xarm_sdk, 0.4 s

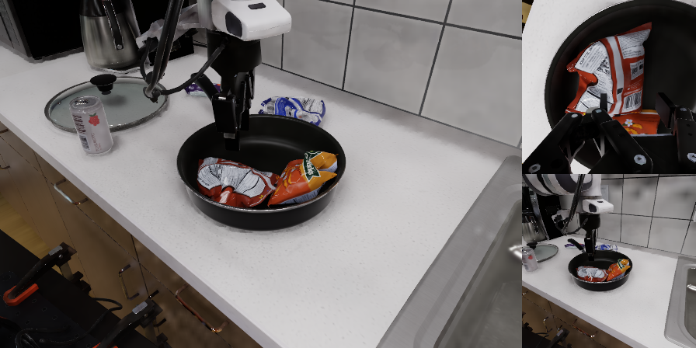R 450 -108 109, -1 0 -100, 93 36 -1, 56. Camera 37 -425 423, 67 44 -60, 55 -83 0
arm.set_servo_cartesian([449.7, -108.0, 109.2, -179.7, -0.3, 111.2])
arm.set_gripper_position(548)

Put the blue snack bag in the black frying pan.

arm.set_servo_cartesian([521.0, -95.2, 112.5, -179.5, 0.1, 111.3])
arm.set_gripper_position(543)
